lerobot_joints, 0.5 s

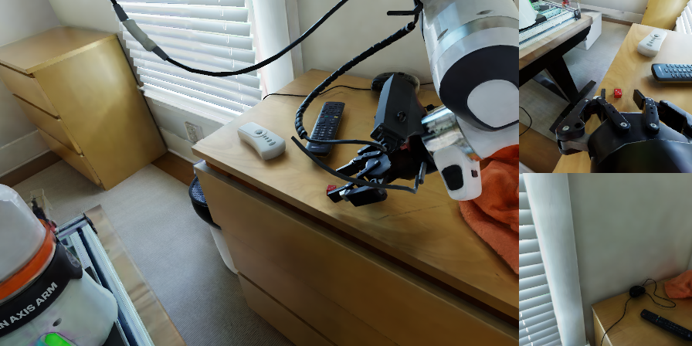R joints -22 44 -2 -101 29 96 18, 454 -74 24, -41 69 -60, 86 51 0, 59. Camera 121 -394 435, 39 68 -62, 78 -60 -17
{"j1.pos": -22.2, "j2.pos": 43.7, "j3.pos": -1.9, "j4.pos": -101.3, "j5.pos": 29.3, "j6.pos": 96.3, "j7.pos": 17.6, "grip.pos": 66}

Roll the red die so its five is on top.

{"j1.pos": -21.6, "j2.pos": 42.8, "j3.pos": -2.0, "j4.pos": -103.4, "j5.pos": 29.3, "j6.pos": 98.9, "j7.pos": 17.5, "grip.pos": 66}
